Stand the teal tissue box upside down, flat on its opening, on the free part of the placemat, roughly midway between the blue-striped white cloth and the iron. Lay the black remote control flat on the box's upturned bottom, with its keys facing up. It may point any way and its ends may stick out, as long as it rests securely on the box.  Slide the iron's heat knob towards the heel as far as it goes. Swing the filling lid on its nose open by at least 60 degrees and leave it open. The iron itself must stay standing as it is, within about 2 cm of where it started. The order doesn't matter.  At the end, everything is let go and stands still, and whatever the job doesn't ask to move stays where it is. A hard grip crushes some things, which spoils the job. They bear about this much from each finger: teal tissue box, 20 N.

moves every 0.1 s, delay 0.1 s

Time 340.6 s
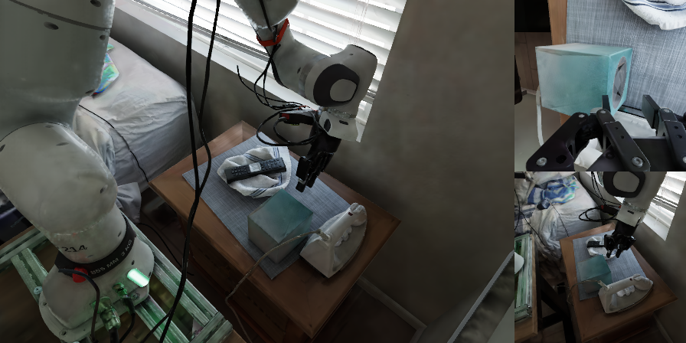C549 R529665377472590468562543565042e470522363

R491507495506499498500
R493506497505499499500
R494504497505499499500
R495503498505499499500
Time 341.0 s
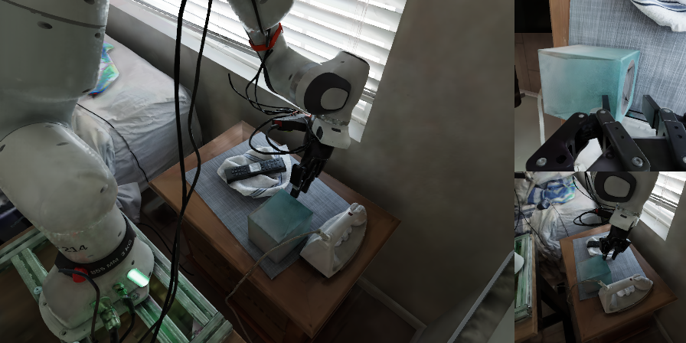C549 R526667374473591469563541566042e469521362

R496503499505500499500
R498502500505500499500
R499501502505500499500
R501500504505499499500
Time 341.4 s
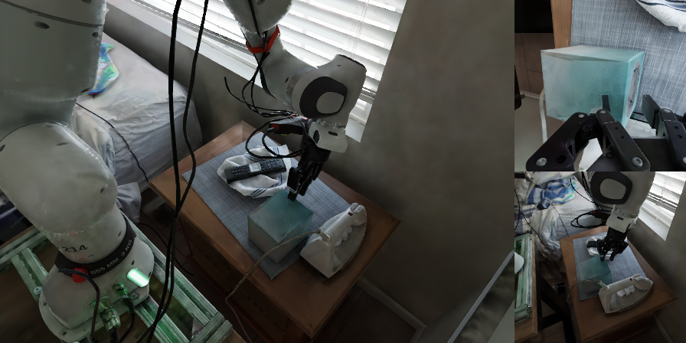C549 R525668373474591469563540566042e468520361

R501500505505499499500
R501500505504499499500
R501501504504500499500
R501501504504500500500
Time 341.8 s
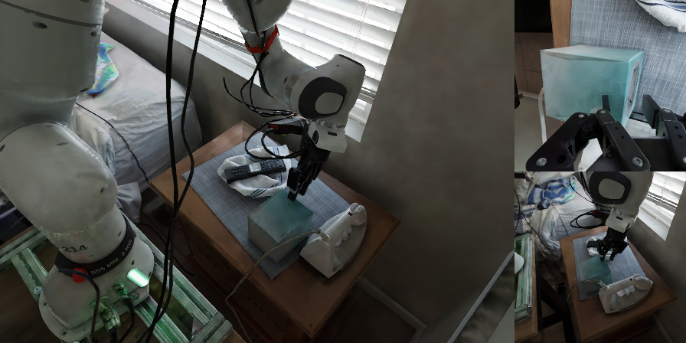C549 R525668373475592471563539567042e468520361

R500501502
hold
hold
hold
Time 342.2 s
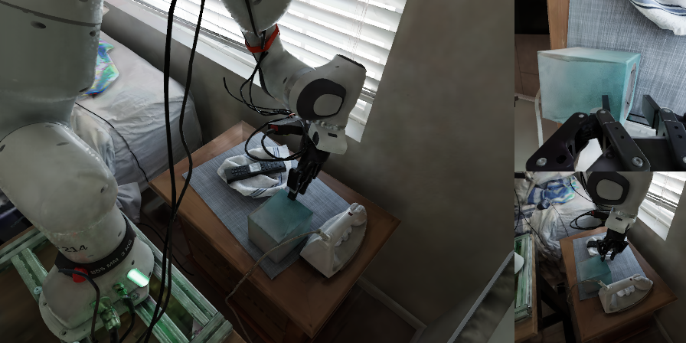C549 R525668374475593473563537568042e468519360

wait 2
R501503495499503500500
R500506490499505500500
R501506488499506500500
R501509490499505500500
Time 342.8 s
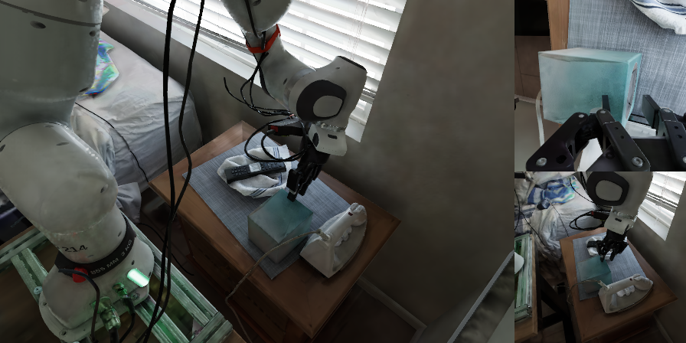C549 R525668372474593474564537567042e468519360

R502511494500504500500
R502512498
R502513499
R502514500
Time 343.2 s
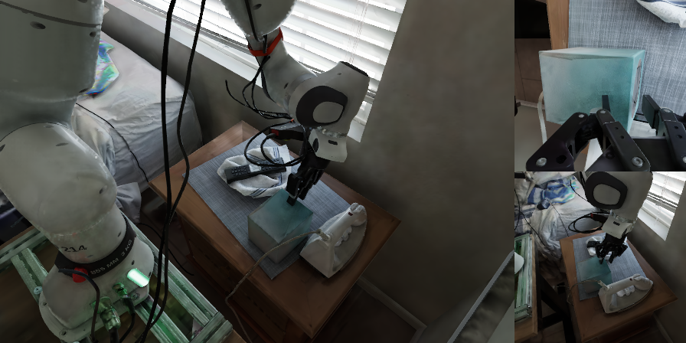C549 R525669371473593475566537565042e469519360

R502515500
R502516501
R502516501
R502514501
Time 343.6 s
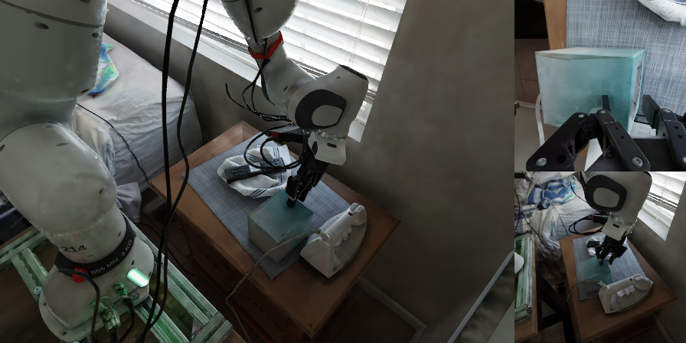C549 R524671370473593475567537565042e469520360

R502513502
R502513502
R502513502
R502513502
R502513502
R502513501
R502513501
R503512503
R505511504
R506510506
R508510507
R510510509
R511509510
R512510511
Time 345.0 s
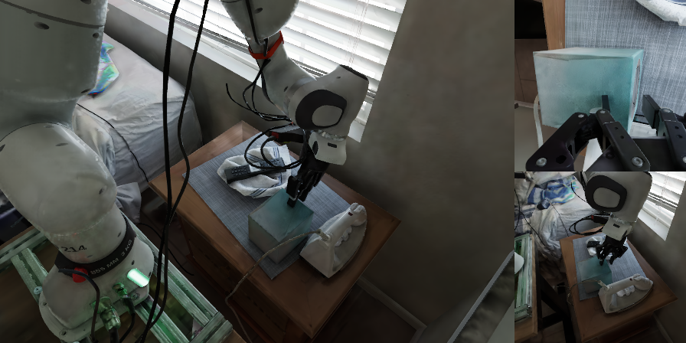C549 R525671371474593476567536565042e470520360

R511510510
R511511510
R511511510
R510511509
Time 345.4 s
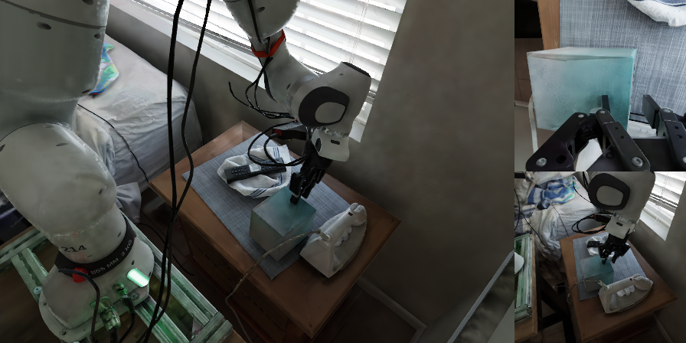C549 R527670373474594476567535565042e470521361

R510512509
R509512509
R509512508
R509513508498501502500
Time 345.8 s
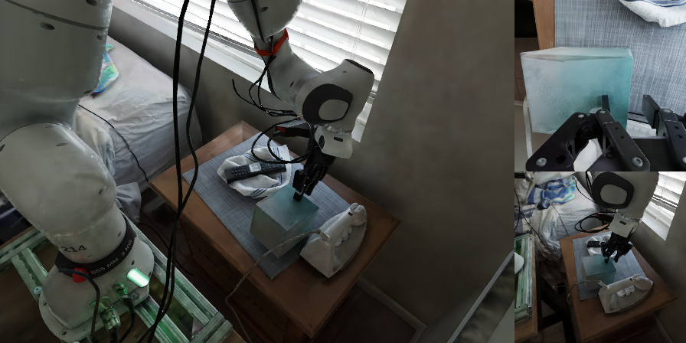C549 R530670375475594476567535566042e471522362

R508513507497501502500
R508513507497501502500
R508513507497501502500
R508513507498501502500
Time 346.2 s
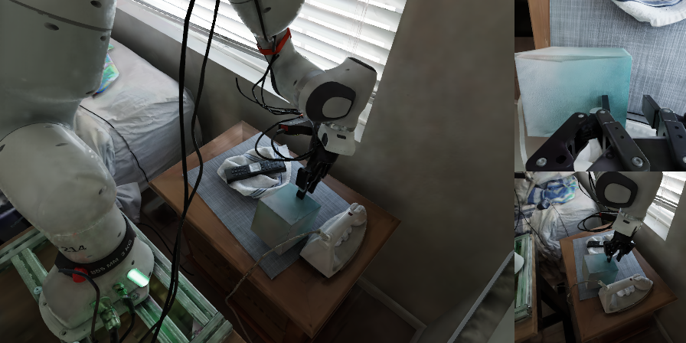C549 R532670377475594476567535566042e471523363

R507513507498501502500
R507513506497502502500
R507513506497502503500
R507513507497502503500
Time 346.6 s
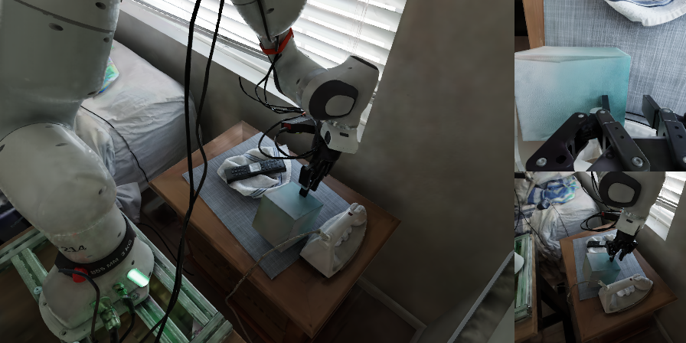C549 R534671379475594476566534566042e472525364

R507514507497502502500
R507515507497502502500
R506515506497502502500
R506516506497502503500
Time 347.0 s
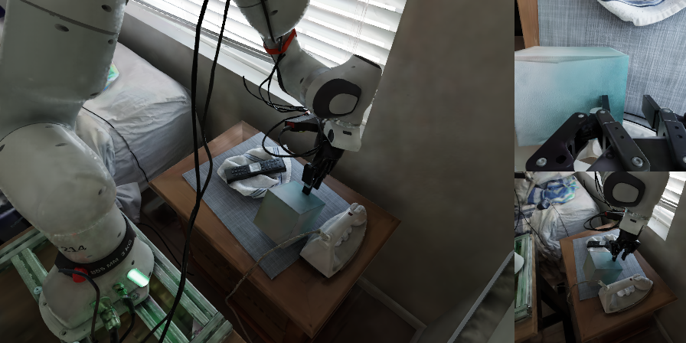C549 R536671382476594476566534567042e474527365

R505517505497502503500
R505518505497502503500
R505519504497502503500
R504521504497502503500
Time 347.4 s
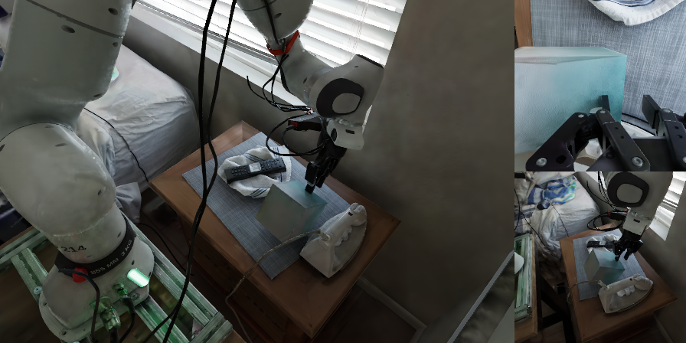C549 R538673384476594476566534567042e475529366

R503522503497502503500
R502523502497502503500
R503522503497502503500
R507519506498502502500
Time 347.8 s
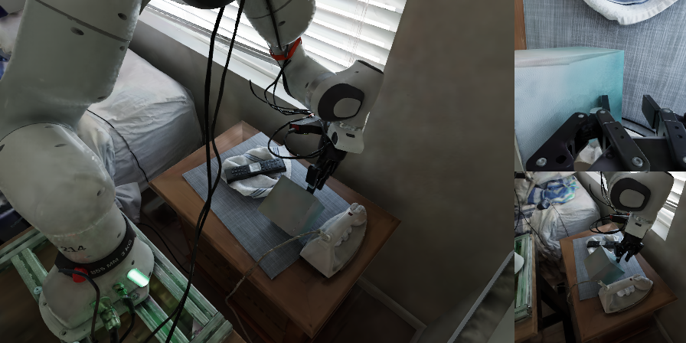C549 R538678384474593475566536566042e477533367

R510516509
R511514510
R511513510
R512509512
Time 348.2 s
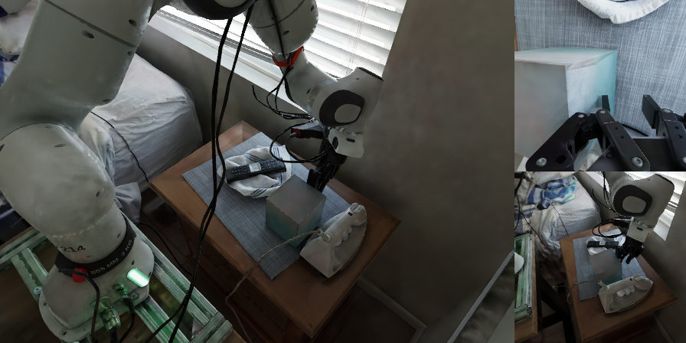C549 R540682385474593475566535566042e479537369

R513506513
R514496514500502500500
R514487515501502498500
R513475515504502496500
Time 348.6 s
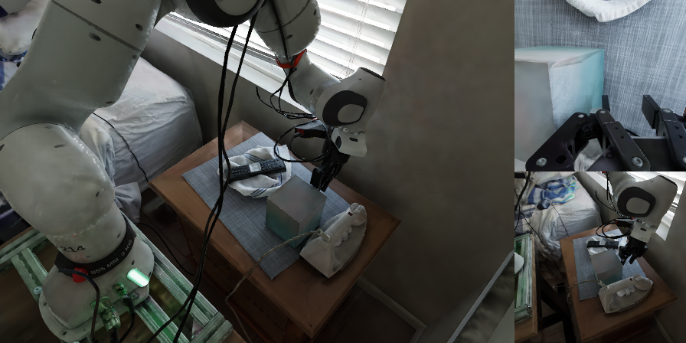C549 R544682389476594476566533567042e480538369

R512466514506502494500
R504452512511501490500
R495441507514499487500
R482431502517497485500
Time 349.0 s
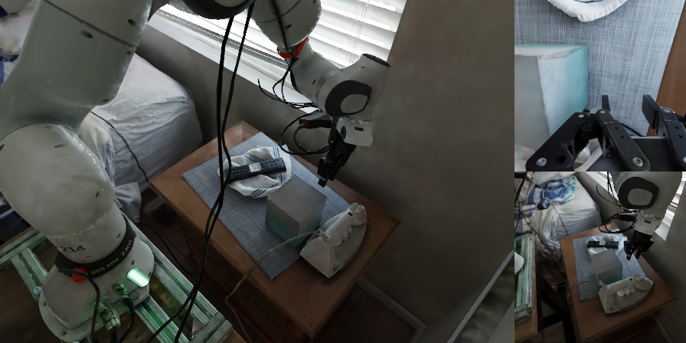C549 R550673393486598485569521569042e476531366

R472425500518495484500
R470442498513496489500
R472462497508497495500
R479482497504499499500
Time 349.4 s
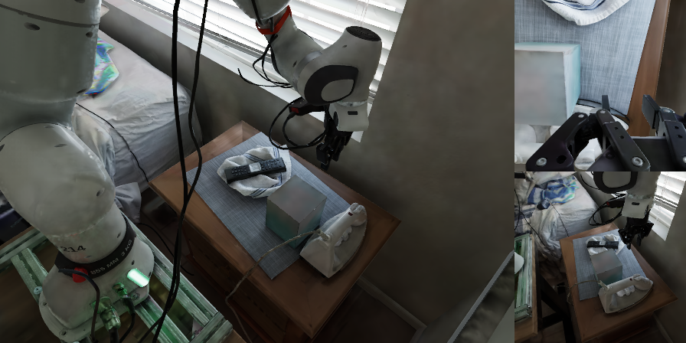C549 R546656393500600499568501573042e467517357

R487495499
R493500501
R495501502
R497499503
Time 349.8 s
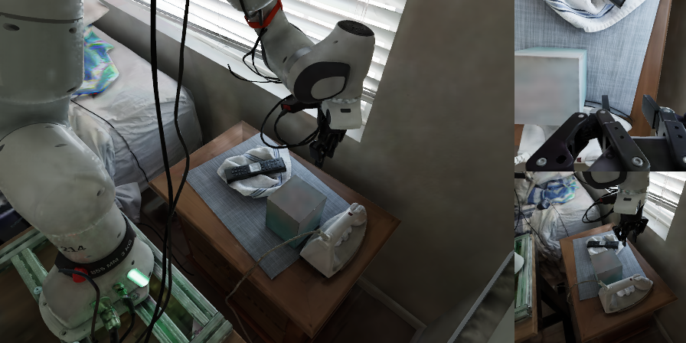C549 R543655393500600500568500573042e464513354

R499498502
R500498501
R500498501
R500498500
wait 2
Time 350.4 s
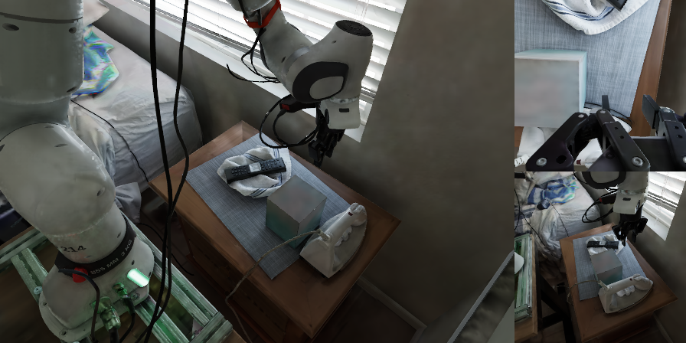C549 R543655393500600501568500573042e464513354

hold
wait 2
R490503487496500503500
R481505475493501507500
R474507466490502509500
